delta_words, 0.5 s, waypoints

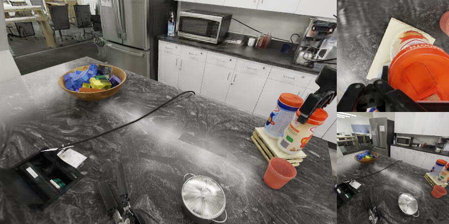R 465 319 440, -1 100 1, -86 0 -51, 76. Camera 526, 3 59 81, 100 -6 0

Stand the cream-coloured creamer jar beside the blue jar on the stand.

R left 4 down 8 away 6 tipaway 0 close 16
